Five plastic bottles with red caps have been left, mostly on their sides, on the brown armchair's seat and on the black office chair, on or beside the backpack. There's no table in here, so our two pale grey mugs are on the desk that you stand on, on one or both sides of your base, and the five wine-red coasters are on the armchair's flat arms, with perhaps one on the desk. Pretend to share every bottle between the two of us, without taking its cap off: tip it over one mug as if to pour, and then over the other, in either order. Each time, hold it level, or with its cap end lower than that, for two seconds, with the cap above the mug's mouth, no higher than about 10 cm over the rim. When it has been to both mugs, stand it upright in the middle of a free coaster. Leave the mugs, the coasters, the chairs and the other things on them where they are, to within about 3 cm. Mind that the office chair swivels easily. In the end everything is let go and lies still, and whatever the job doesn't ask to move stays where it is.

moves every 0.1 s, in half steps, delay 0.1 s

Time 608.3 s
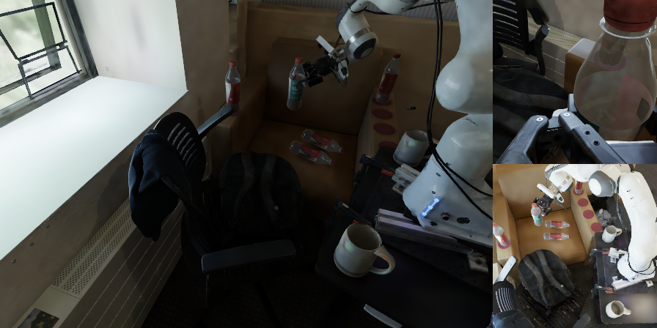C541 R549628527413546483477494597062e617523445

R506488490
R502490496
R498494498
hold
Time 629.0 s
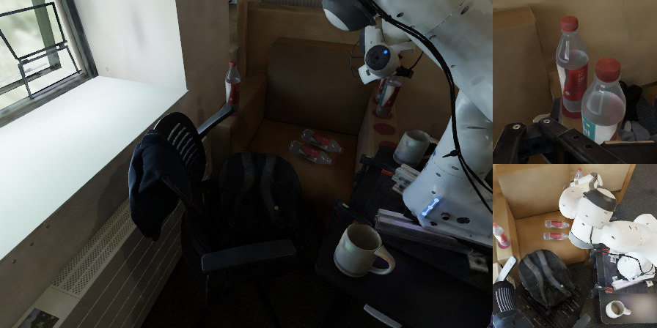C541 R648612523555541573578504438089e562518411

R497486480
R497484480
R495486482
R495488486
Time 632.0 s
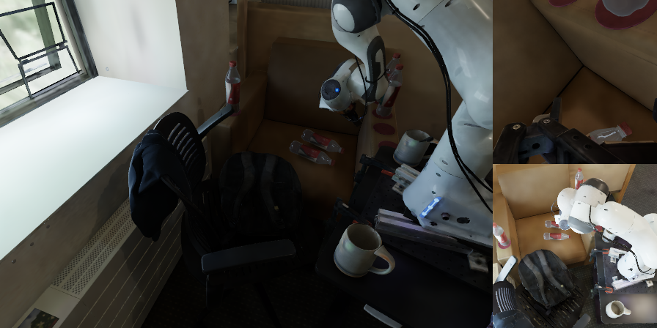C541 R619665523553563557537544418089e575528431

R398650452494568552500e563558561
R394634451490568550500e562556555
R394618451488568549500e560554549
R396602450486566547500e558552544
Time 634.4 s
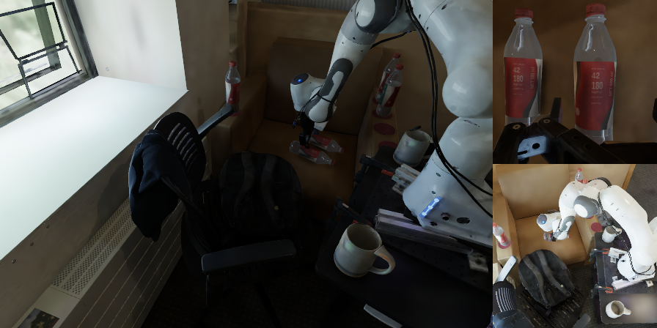C541 R579695514532594514446530421089e596542447

R502494498
R502494498
R502494498
R502494498
R502506502
R502518506
R505544514
R505570524
R507594530
R509608532
R513608529
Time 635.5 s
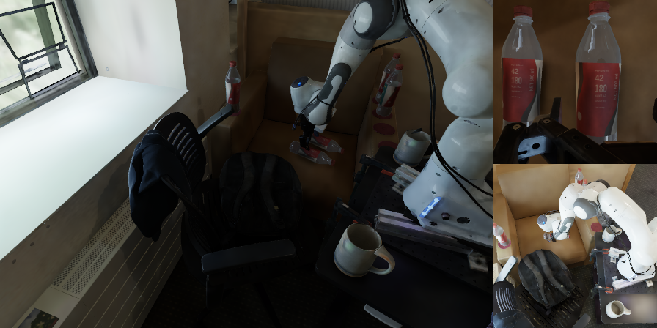C541 R580699515532594514446530421089e596545447

R515600527
R513586525
R511574526
R509562522
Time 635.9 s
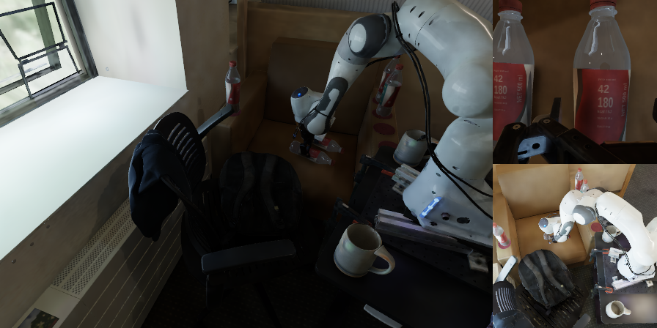C541 R583711517533593514447530421089e597558448

R507554520
R507546516
R505542514
R505536512
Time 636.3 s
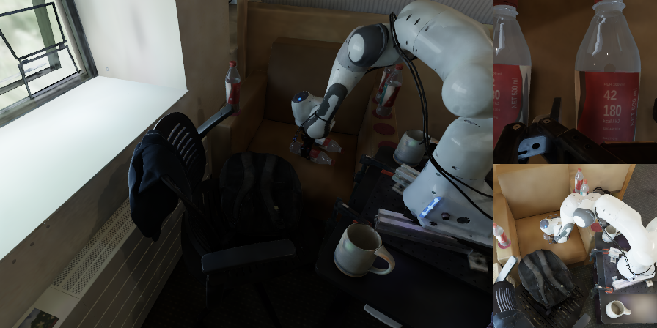C541 R584716519533593514447531421089e598563448

R504532510
R502528508
R502524506
R502522506
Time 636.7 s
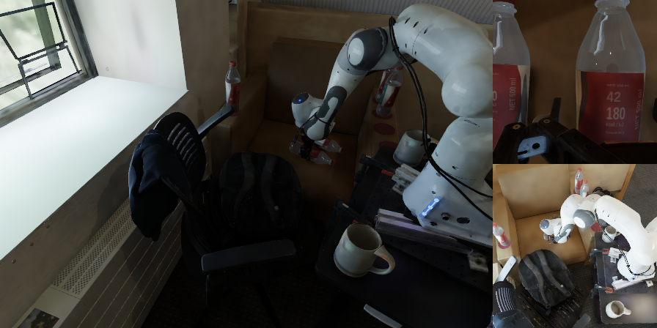C541 R585718520533593515447531421089e598566448

R502522506
R502522504500500502460
R502520502498500502460
R500516502498500502460
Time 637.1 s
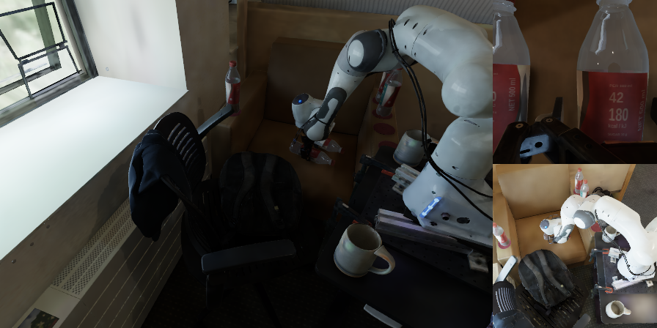C541 R585719520532593515447531421086e598567448

R498508502500500502460
R496502502500500500460
R496498500500500500460
R496498500500500500460
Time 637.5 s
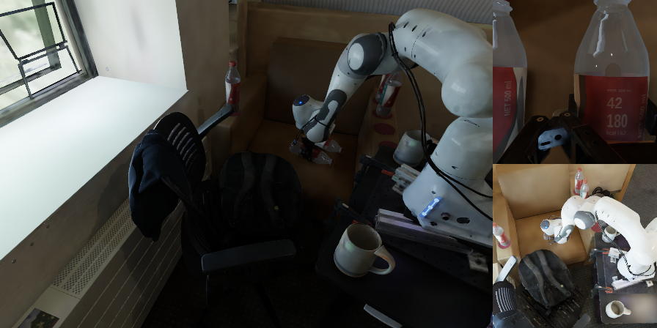C541 R585721520532594514447530421062e599569448

R496498500500500500460
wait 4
R500486496
R500474496
R503442484500506500490
R505410472500510500490
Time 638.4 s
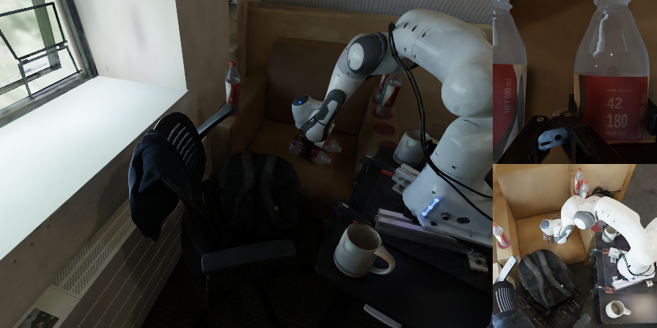C541 R585720521532594514447530421062e599568448

R514374447500520500490
R521348427500528500490
R521372431500522498490
R525376421500524498490
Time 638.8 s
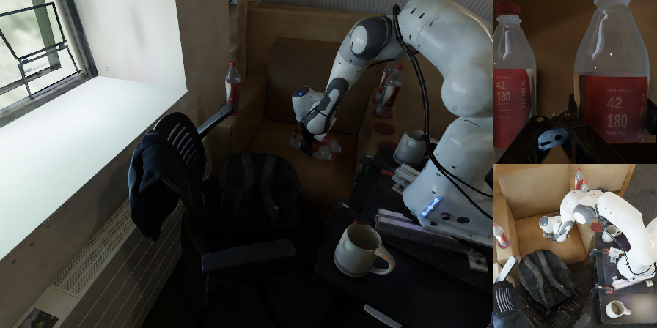C541 R584709518532594512441530425062e598557449

R526384413500526498490
R524398417500524498490
R523410427500520498490
R520430445500516498490
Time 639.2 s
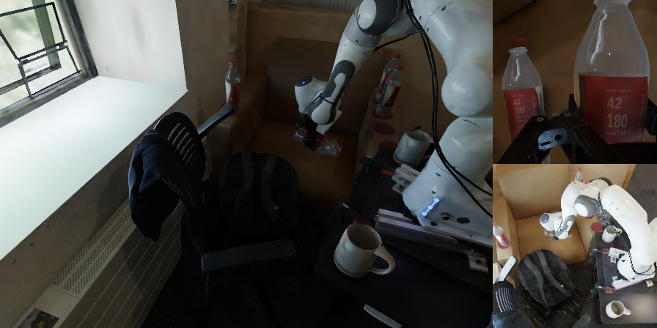C541 R585697511533594509434530431062e598542448

R516450459500512498490
R515464469500508498490
R513472475502506498490
R511474480502506498490
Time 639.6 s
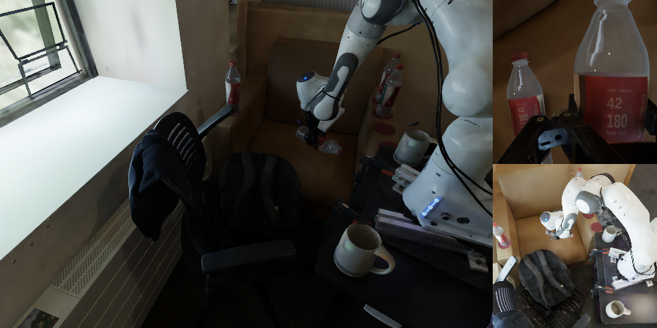C541 R586693507534594507432529433062e599536446

R511474483502506498490
R509474486
R509482488
R510490490
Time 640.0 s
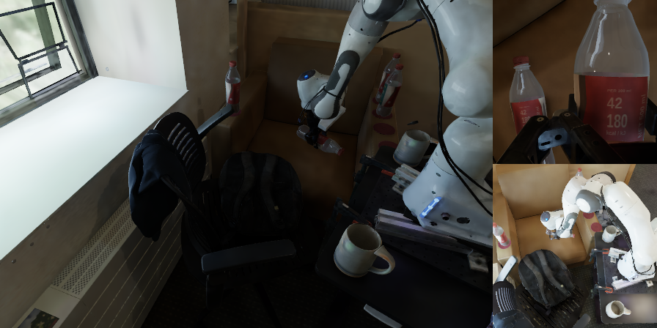C541 R587690506534594507431530435062e599533446

R506500494
R502504498
R498508502
R498506504
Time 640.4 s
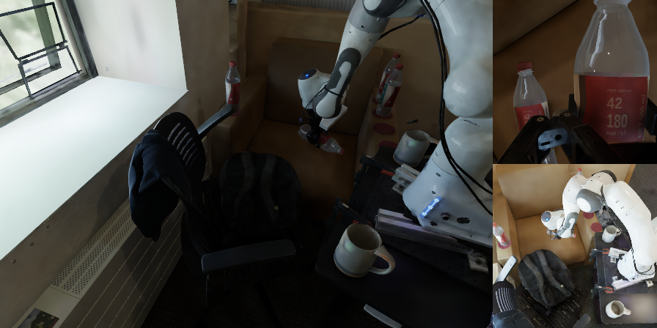C541 R588689504535593507431531435062e598531445

R498506506
R498506504
R498506504
R498506504
R498506504
R498506504
R484500499500502502490e496500498
R443480482502504504490e483484489
R382448451502510504490e463458470
R314408406502514506490e442424444
